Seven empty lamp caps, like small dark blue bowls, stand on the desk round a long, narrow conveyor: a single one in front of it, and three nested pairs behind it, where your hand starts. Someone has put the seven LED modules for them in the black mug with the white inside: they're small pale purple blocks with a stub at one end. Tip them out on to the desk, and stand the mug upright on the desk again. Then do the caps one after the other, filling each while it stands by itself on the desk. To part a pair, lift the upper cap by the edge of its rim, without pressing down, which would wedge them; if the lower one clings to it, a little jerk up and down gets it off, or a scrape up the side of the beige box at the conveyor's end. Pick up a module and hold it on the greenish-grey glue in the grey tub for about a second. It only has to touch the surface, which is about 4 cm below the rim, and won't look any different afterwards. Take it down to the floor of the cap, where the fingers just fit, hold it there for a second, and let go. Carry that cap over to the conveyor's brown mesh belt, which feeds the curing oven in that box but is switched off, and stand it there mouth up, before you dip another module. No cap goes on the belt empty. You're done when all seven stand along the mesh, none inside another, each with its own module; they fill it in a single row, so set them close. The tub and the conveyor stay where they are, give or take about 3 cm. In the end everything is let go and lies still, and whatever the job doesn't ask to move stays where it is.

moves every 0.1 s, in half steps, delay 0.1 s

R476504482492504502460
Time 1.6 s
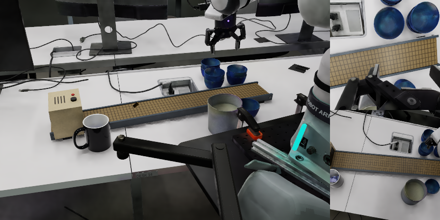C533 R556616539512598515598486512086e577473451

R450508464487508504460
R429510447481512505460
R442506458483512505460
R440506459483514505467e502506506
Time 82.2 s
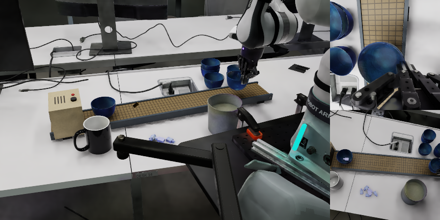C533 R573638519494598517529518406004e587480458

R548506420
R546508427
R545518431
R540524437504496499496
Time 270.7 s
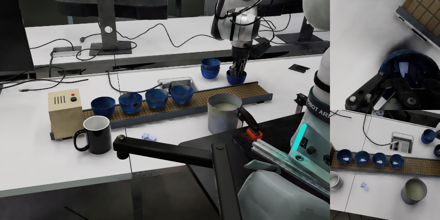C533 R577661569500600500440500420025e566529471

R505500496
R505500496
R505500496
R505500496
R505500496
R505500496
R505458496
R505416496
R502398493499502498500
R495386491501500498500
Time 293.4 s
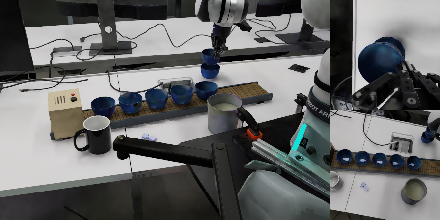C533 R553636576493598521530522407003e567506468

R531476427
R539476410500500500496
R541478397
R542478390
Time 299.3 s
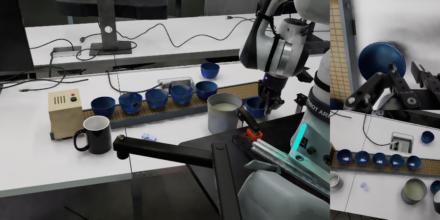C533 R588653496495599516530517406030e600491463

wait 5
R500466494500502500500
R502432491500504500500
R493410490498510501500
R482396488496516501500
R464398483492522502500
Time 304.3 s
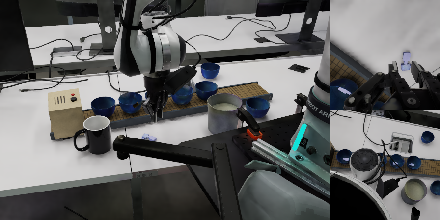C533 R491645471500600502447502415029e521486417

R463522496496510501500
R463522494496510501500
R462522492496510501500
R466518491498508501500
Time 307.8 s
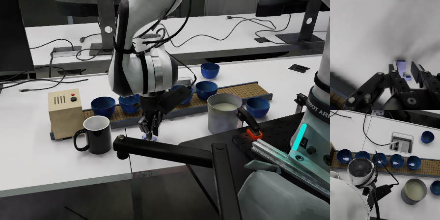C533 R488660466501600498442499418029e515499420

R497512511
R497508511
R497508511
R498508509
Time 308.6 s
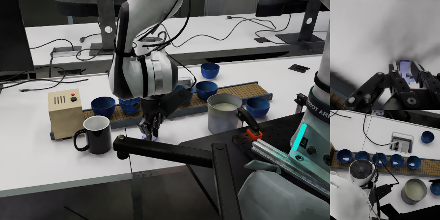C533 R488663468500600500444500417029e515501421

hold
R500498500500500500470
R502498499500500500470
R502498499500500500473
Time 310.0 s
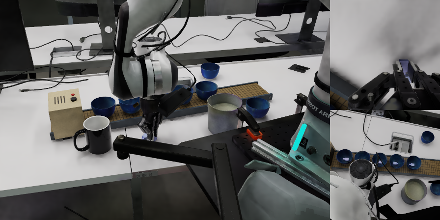C533 R488662468500600500444500417016e515501421

hold
hold
hold
hold
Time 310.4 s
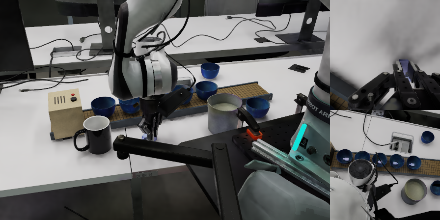C533 R487662468500600500444500417016e515501421

hold
R502476499
R502452501
R524434506499494502490
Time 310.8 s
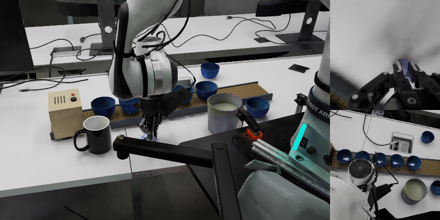C533 R488662468501600500444500417016e515501421

R548418507499488502490
R583406514498480501490
R608400521496472501490
R612404522497472503490
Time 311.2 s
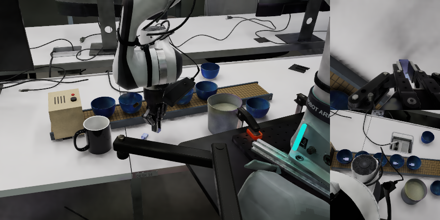C533 R493654471501600501448502415016e519493421

R608412521497474503490
R596420516499476504490
R589428512501474504490
R587434513501474504490
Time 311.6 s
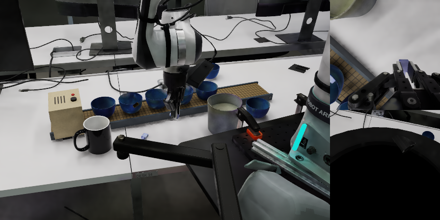C533 R507645476502600499456500410016e527483425

R585436513501474504490
R588440519501476504490
R590442522503476503490
R592444524503476503490
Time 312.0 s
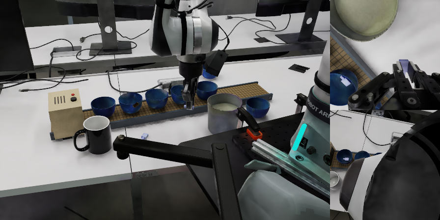C533 R521637479502600498467499406016e536475428

R593450526504474505490
R594454525504474505490
R584460524504478505490
R579472521504478505490
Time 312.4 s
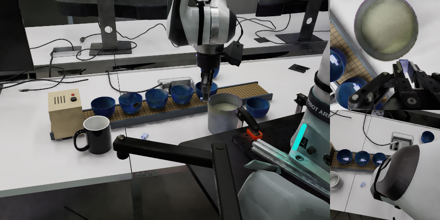C533 R534633484502600498476498403016e544471432

R572482521505478503490
R563498517505478503490
R554510516505480503490
R541526513505480503490
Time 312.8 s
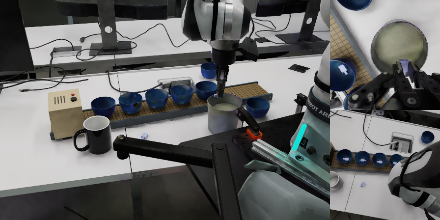C533 R545632487501600498484498401016e550469436

R533542514505482503490
R522538510504486501490
R512544511504490501490
R502542514504492501490
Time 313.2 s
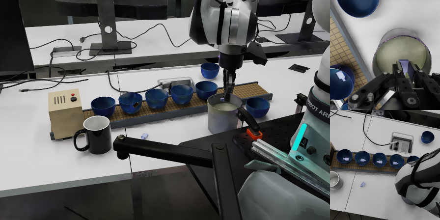C533 R551636487501600497490497401016e554471441

R496542516505492503490
R497538518507494502490
R499534519507494502490
R499530519505496503490
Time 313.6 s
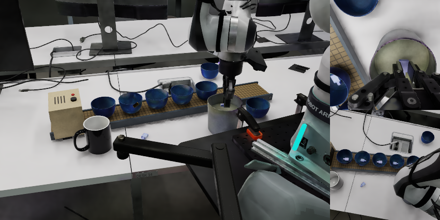C533 R551641486501600497492497400016e554475446

R499526517505496503490
R499524517505496503490
R499524517507496502490
R499518517507496502490
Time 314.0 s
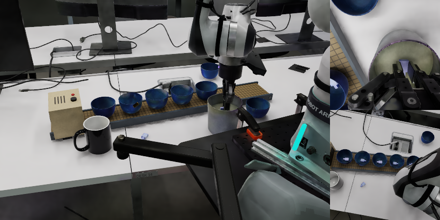C533 R551644486501600497493497400016e555478449

R499514517504498501490
R499508517
R498506515
R498506515
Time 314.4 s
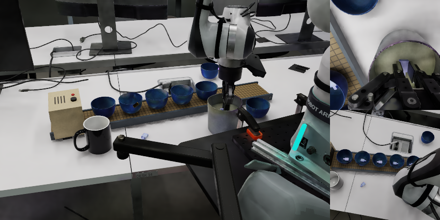C533 R551646487501600498494498400016e555480450

R499506513
R499506513
R500506508
R500506506
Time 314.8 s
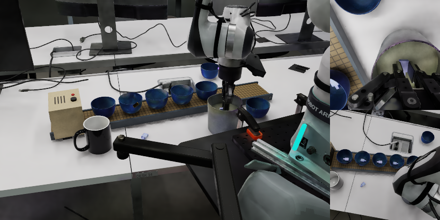C533 R551646488500600498494498400016e555480450

R499506504
R501506504
R501506502
R501506502
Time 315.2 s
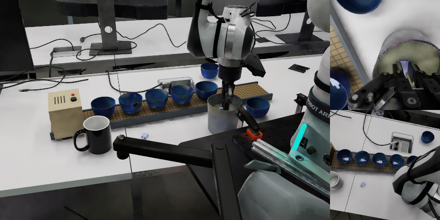C533 R551646488500600499494499400016e555479450

R501506502
R501506502
R501506502
R501506502
R501506502
R501506502
R501504502
R501502502
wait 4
R501462502
R501422502502498499490
R507408504502494499490
R508400498499492502490
R523408492497488503490
R543420490495486504490
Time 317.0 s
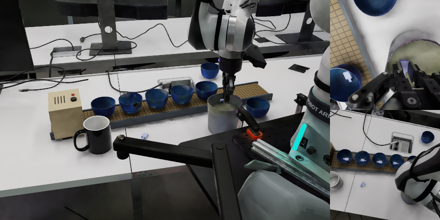C533 R552640493501600502496502400016e554476446

R567438495494482502490
R582450502492480502490
R570462497492484502490
R571474501493484504490
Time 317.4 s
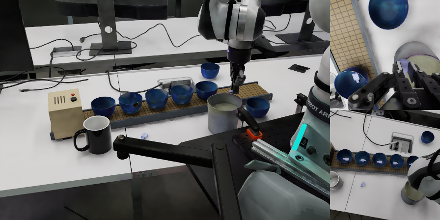C533 R561633497502600503505503400016e559471444

R570482505493482504490
R563488509493480504490
R563502516495480504490
R558514521495480504490
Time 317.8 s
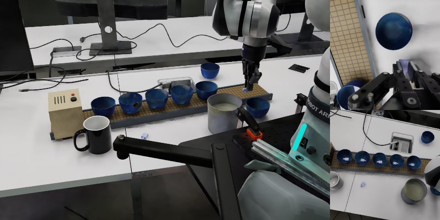C533 R573633501502600502513502401016e566471447

R546520514495482504490
R537528512495484504490
R526532509495486504490
R519530507497486503490
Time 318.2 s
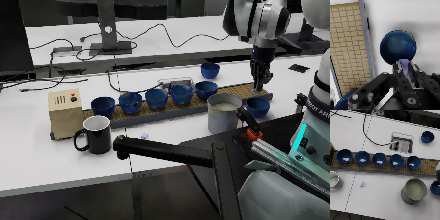C533 R581636504501600501521501402016e571473451

R512522505499490502490
R507518504499492502490
R502514501498492501490
R501512502498492501490
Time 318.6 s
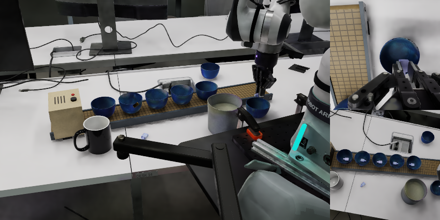C533 R584642505500600500525500403016e575478456

R498512501500492500490
R500510500501492502490
R499510498499494502490
R502508499499494502490
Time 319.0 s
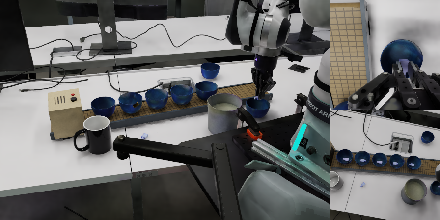C533 R584645506501600500528500404016e575481458

hold
R499496498
R497492497
R495490497
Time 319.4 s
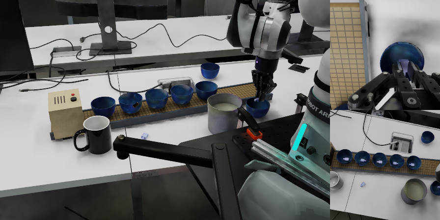C533 R585647506500600500529500404016e577483459

R495488497
R497488497
R497488497
R498488494
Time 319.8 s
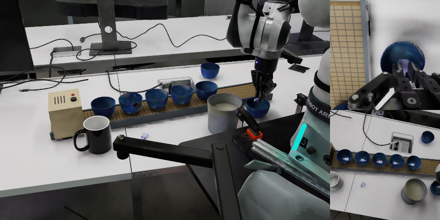C533 R585647506500600500531500405016e577483459

R498488494
R498488494
R498490492
R497492490
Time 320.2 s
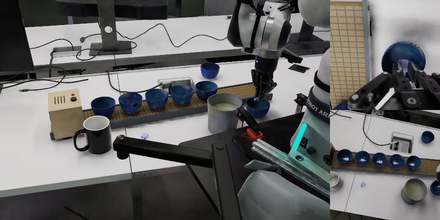C533 R585646507500600500531500405016e577482459

R497494490
R498496492
R499498496
hold
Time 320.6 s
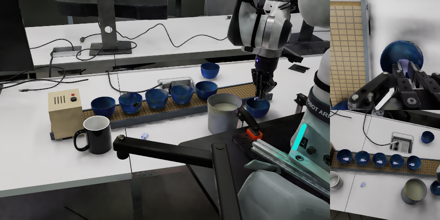C533 R585645506500600500531500405016e577481458

hold
hold
hold
R501528502
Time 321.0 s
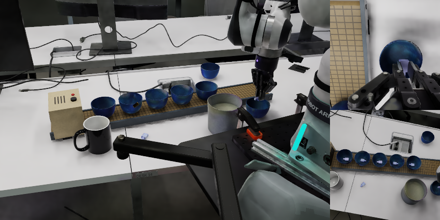C533 R585645505500600500530500405016e578481459

R503550503
R504566505
R505564511
R507566517
R506562521
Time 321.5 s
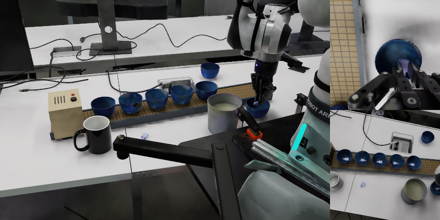C533 R584650503499600498530498405016e578484461

R506560521
R505556519
R505552519
R505548519
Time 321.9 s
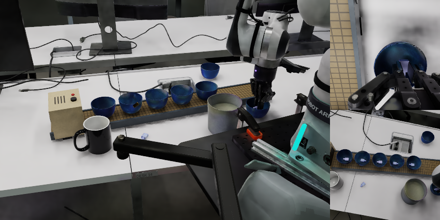C533 R584655503499600497530498405016e579489463

R505546519
R505544517
R505542517
R505536517
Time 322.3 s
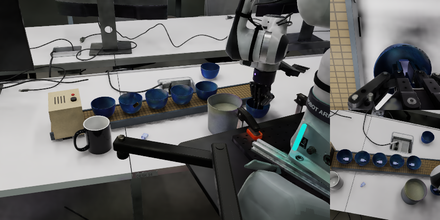C533 R584658504499600497530498405016e579492465

R507530517
R506526515
R506524515
R506524515
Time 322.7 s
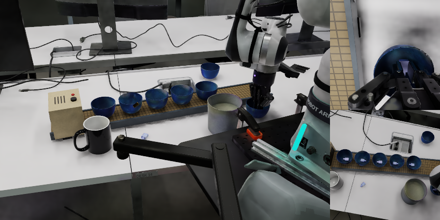C533 R584659504499600498530498405016e580493466

R504524515
R505522511
R504518507
R503510503
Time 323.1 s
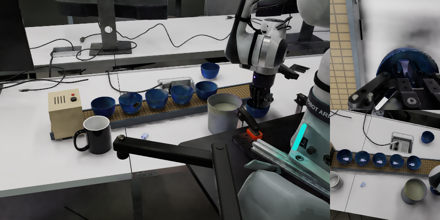C533 R585661505499600499530499404016e580495466

R501506504
R501506504
R501506502
R501506502
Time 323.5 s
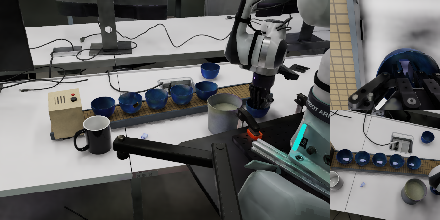C533 R585661506499600500530500405016e580495467

R501506502
R500506500
R502506499
R502506499
R502506499
R502506499
R502502499
R502500499
R502500499
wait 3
R502502499499500498514
R502502499499500498509
R502502499499500498509
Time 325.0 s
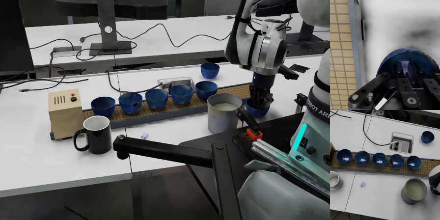C533 R585662506499600500531500405019e580496467

hold
R501500496
R501500496
R501500496
R501500496
R501500496
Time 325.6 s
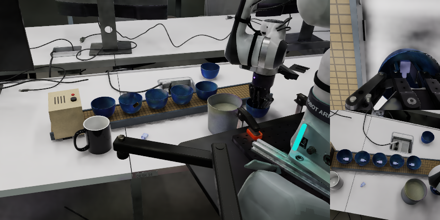C533 R585662506500600500531500405025e580496467

R501500496
R501500496
R499458496
R499416496
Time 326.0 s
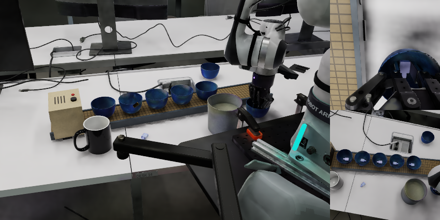C533 R585662506501600500532500405025e579495467

R500398492501504502500
R496386487504504505500
R495388468508502506500
R498396451510502507500
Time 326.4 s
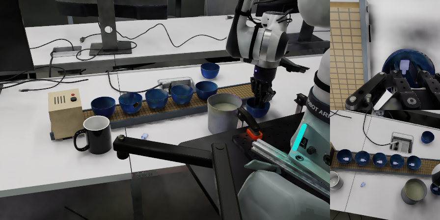C533 R586654508501600501531501405025e579490464

R502414441513502509500
R508428440515500508500
R512448447514498506500
R512462455512498505500
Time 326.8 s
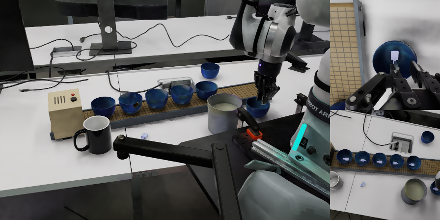C533 R586647501498600506529506404025e585482460

R509486466514496504500
R504500476514496504500
R500504485514494504500
R498514492511494503500
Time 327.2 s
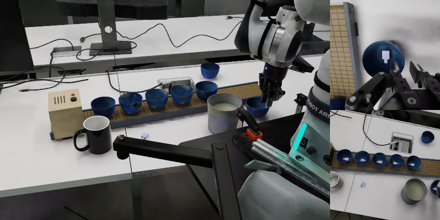C533 R588647496497599511528511405025e594483460

R496514501509496504500
R493512506509496502500
R491508513509496502500
R493506519509496502500
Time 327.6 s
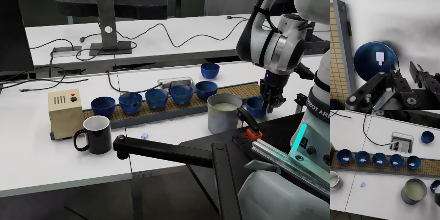C533 R589651494496599512528513405025e599488462

R493504521509496504500
R495504520507496504500
R495504518507496504500
R497498518507496504500
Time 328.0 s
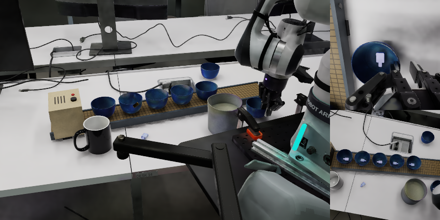C533 R588654494496599513529514405025e600491464

R497492518507496502500
R495486518507496502500
R495484518507496502500
R494482516507496502500
